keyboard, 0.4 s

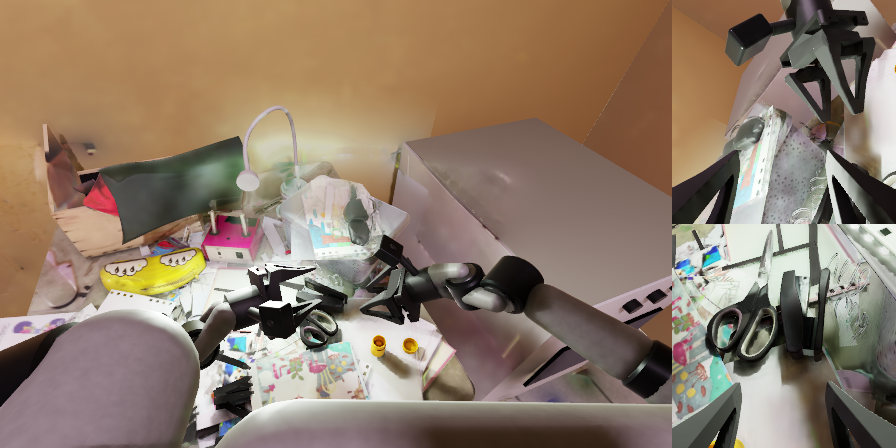R 70 537 350, -79 60 13, 28 16 95, 53. L -35 458 322, 87 17 47, 18 79 -59, 55. Base. Camera 618, 1 70 72, 100 -1 0

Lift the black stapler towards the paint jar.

R> a5 f9 w11 i1 e2 j6
